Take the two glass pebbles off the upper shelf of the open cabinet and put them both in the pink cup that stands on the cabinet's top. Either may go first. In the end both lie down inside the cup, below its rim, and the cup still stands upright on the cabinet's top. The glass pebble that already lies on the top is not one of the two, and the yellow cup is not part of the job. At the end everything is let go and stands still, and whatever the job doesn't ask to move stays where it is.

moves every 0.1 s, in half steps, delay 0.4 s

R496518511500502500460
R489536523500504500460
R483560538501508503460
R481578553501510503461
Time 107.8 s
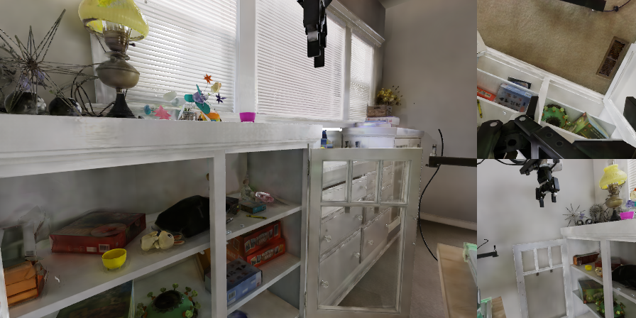C506 R540467370505600503459505409087e644407317

R484580556501512503470
R485582559501512503479
R485582561503514503488
R485582561505514504500
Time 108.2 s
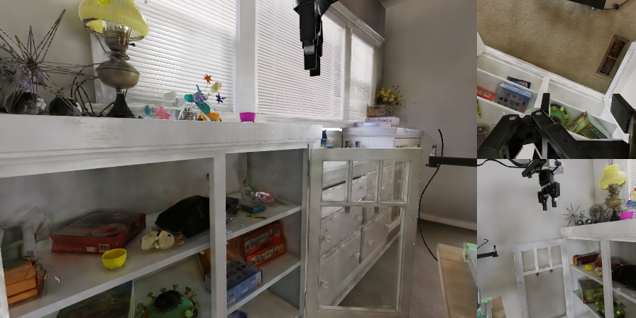C506 R538470372505600503458504409066e643406318

R489564549506512502500
R491564550505510504500
R488566551505512504500
R488574558504512506500
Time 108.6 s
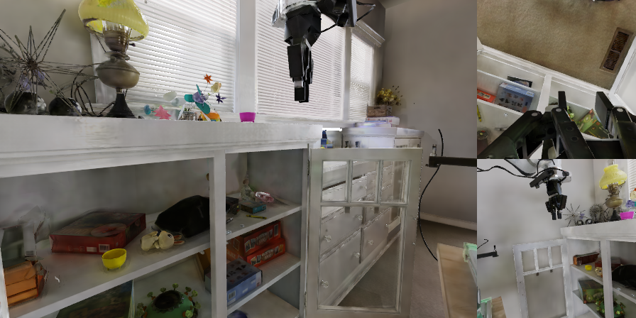C506 R535482379503600502454503411036e638405321

R494562549505510504500
R493566551505510504500
R489568554507512505500
R488576558506512507500
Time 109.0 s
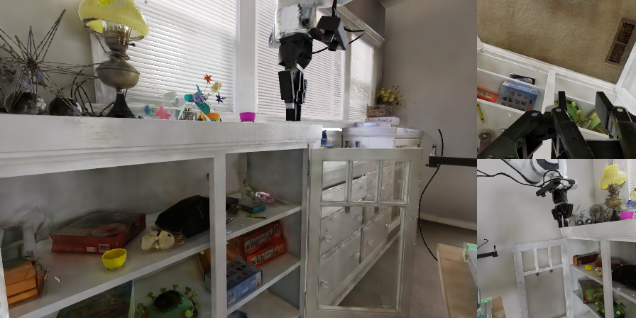C506 R532493386501600503450503414036e633404324

R492562548505510504500
R493566551504510506500
R489568554506512507500
R490576558507512509500
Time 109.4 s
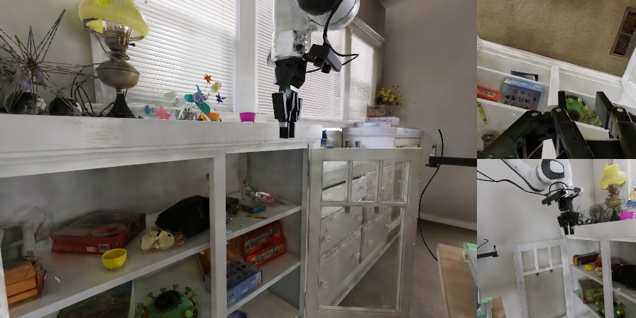C506 R530501391499600504447502415036e629403327

R494562547506510507500
R494566549506510507500
R492568553508512507500
R490574558507512509500
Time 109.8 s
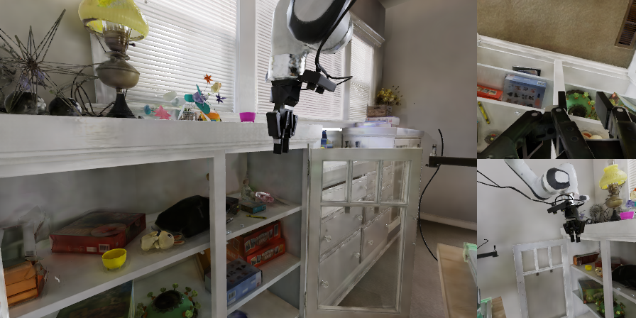C506 R527513399495600505443501418036e622403332

R494562549506510507500
R493564551508510507500
R489566554507512509500
R487574559508512512500
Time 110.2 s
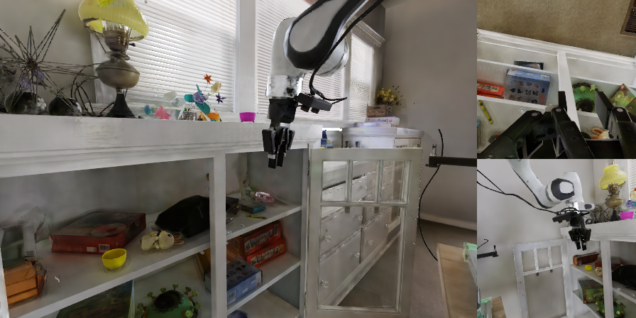C506 R525522405491599508439501420036e616404337

R494562549507510509500
R492566553507510509500
R489566554508512512500
R484570562509512514500
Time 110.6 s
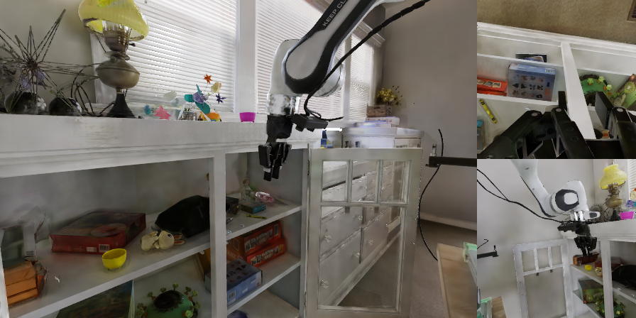C506 R523532412487598511436500423036e609405343

R488558551508510512500
R486560557510510513500
R480562561511510515500
R477566570512512518500
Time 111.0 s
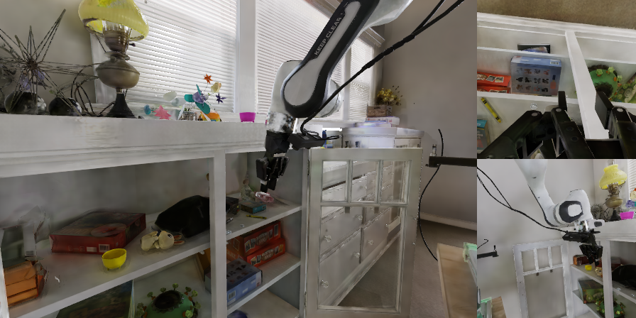C506 R521542419482597516433500425036e602408350

R481556559509510514500
R477558564512508513500
R471558568513508516500
R466562575515508517500
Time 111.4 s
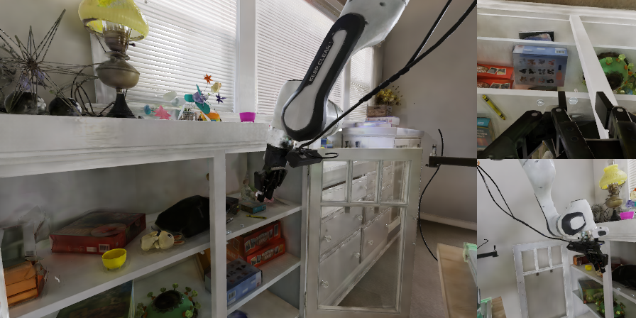C506 R519551426476595522431500428036e595413357

R474552565512506513500
R473554569512504513500
R470548570511502511500
R468544571511500511500
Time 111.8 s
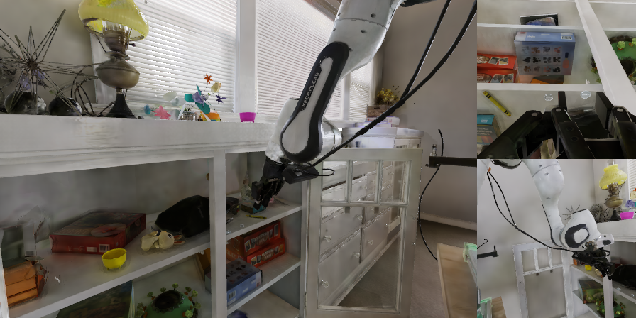C506 R517558433472592528428499430036e589419364

R468540565511498511500
R474530550508498507500
R478526541508496507500
R480520535507496505500
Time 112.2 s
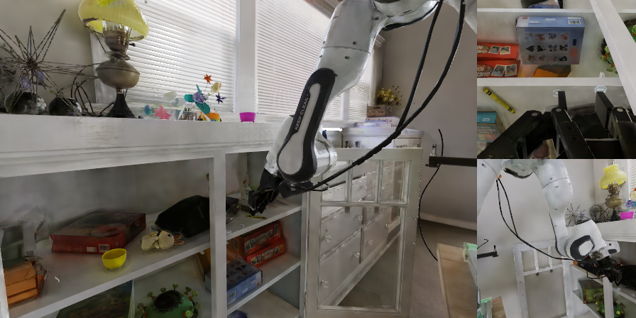C506 R514567442467588535427499432036e582428372

R480516533507496505500
R484512530505496504500
R486512529505496504500
R490510526506494502500
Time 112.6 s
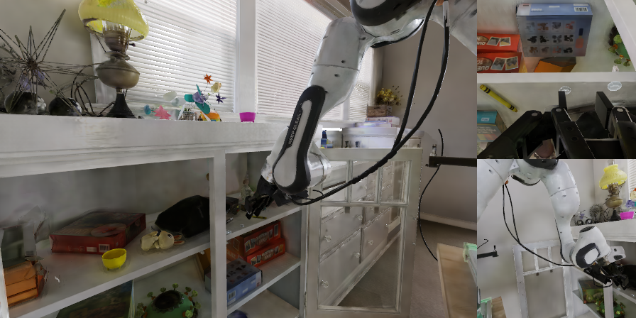C506 R511571448464585538426499433036e579435377

R490510526506494502500
R490510524505494504500
R492508520505496504500
R494504515
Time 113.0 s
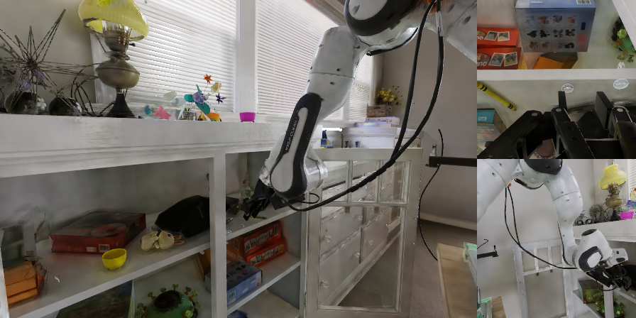C506 R509574451463584540426499433036e577438379

R496502511
R494498509
R495498507
R497496507
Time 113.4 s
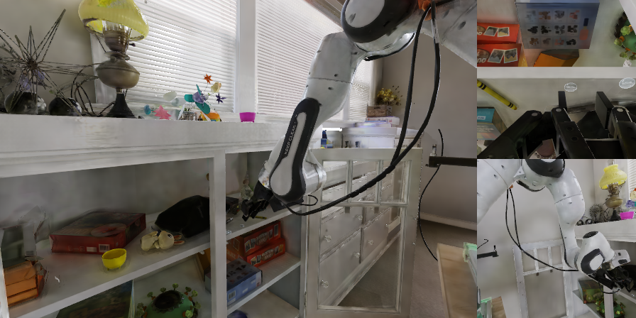C506 R508575454462583541427500432036e577441381

R498498506
R500500504
hold
hold
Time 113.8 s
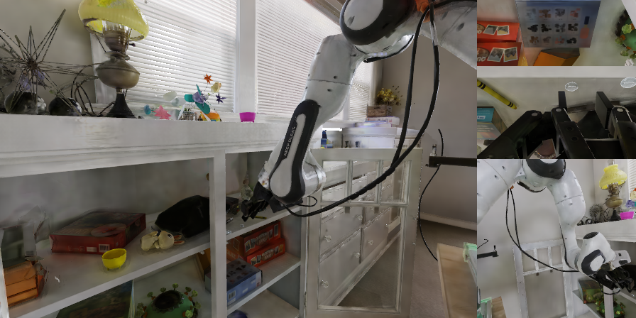C506 R508576454461582541427500432036e576442381

hold
hold
hold
hold
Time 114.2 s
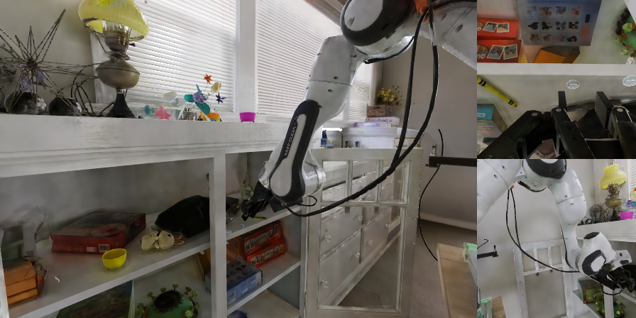C506 R508575455460582541428500431036e577442382

hold
R493508508
R484518518
R476528527
R472536532
R476534527
R480534524
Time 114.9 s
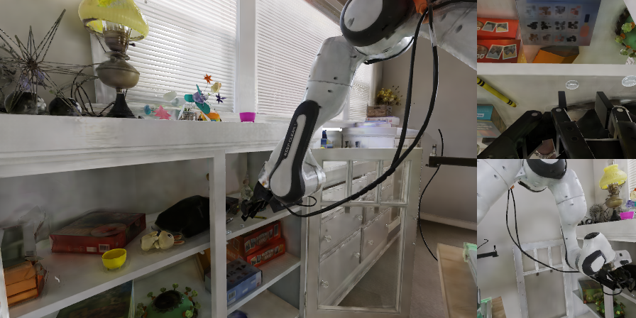C506 R507576455460582541428500431036e577443383

R483532521
R486530518
R487526516
R491522512
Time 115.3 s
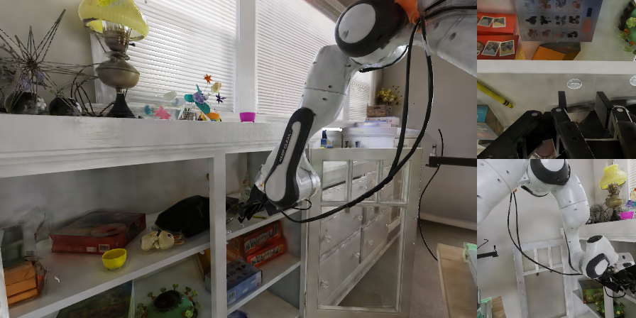C506 R504579459459581542428500431036e575447385

R494522509
R497522507
R498524506
R498522506
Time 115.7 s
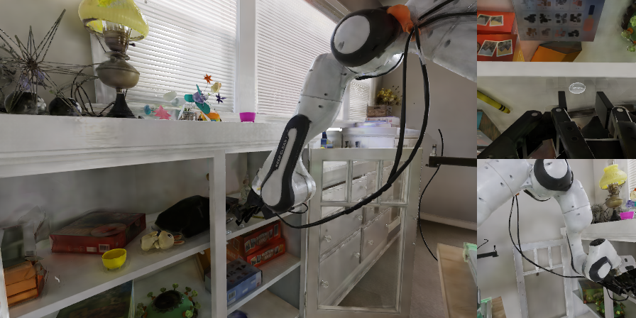C506 R501582461459581542428500431036e574452386

R499516504
R499512502
R502510501496500494500
R503510499496500494500
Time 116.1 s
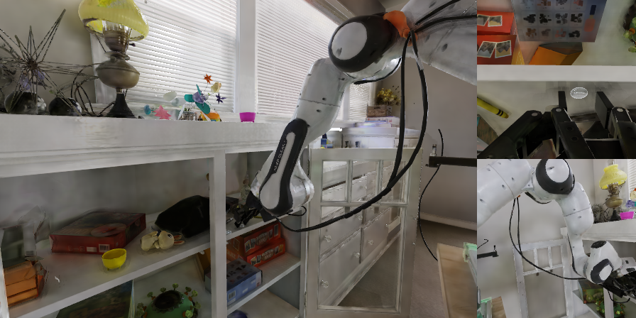C506 R501585462459581543428500431036e573454387

R503510497496500494500
R503510497496500494500
R505510498
R506510496
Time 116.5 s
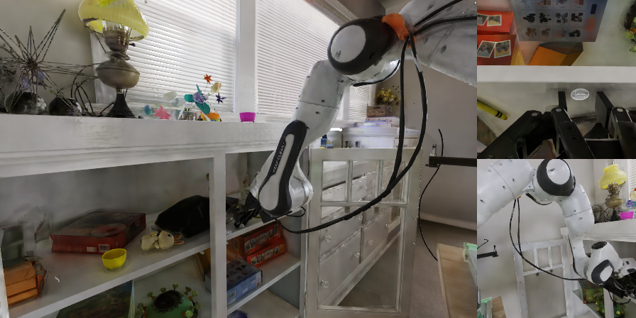C506 R500585463459581543428500431036e573455387

R507510494
R507510494
R507508494
R507508494
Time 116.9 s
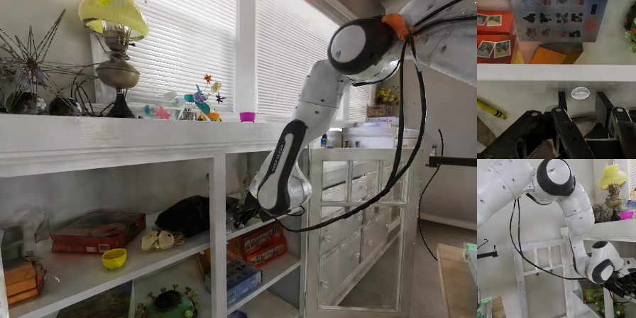C506 R500585463459581542428500431036e573455387

R507508494
R507504494
R509500495
R509500495
R509500495
R509500495
R509500495
R509500495
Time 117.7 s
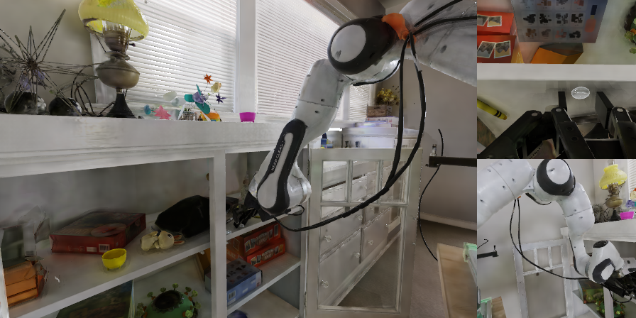C506 R500585463460582542428500431036e573455387

R509500495
R507500494
R507500494
R507500494
R507500494
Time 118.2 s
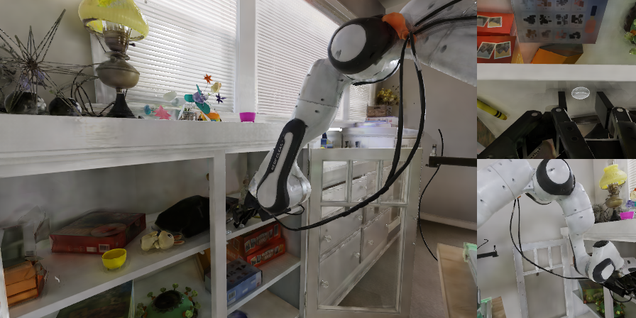C506 R500585463460582541428500431036e573455387

R506500496
R503500497
hold
hold
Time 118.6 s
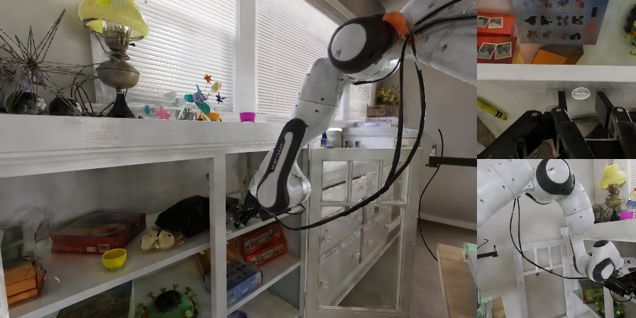C506 R500585463461582541428500431036e573454387

hold
hold
R498500499501500503464
R498500499501500503464
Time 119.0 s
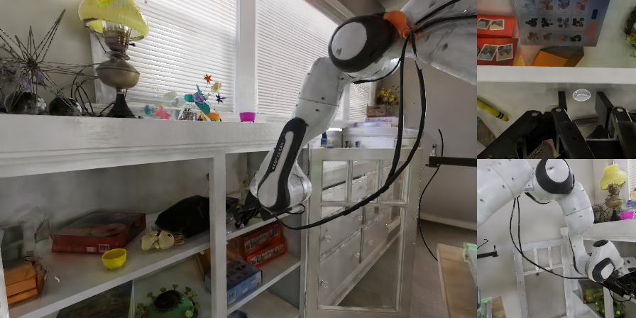C506 R501585463461583541428501431036e573454386

R498500499501500503467
R501500503501502503476
R502502505501502503483
R502502505501502503483
R500502506499502502483
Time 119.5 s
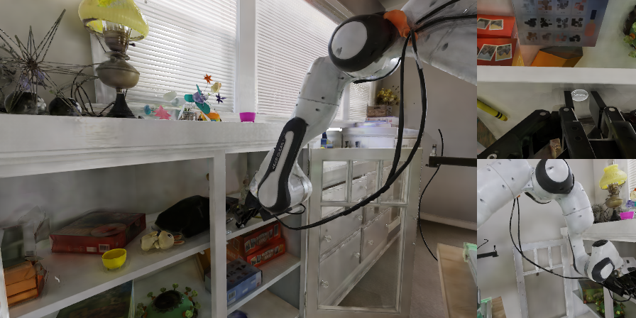C506 R501585462461583541428500430020e573454386

R500502506
R500502506
R498502506
R497502503
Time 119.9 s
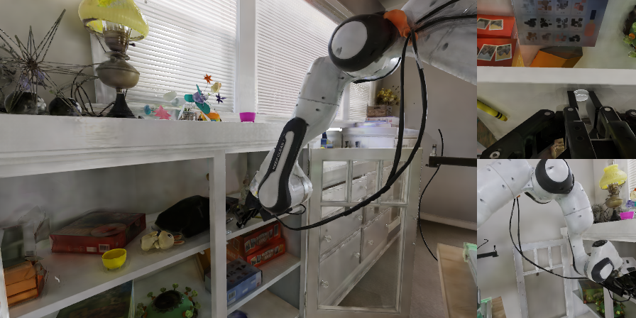C506 R501585462461582541428500431017e573453386

R494502500
R492502499
R492502499
R492502499
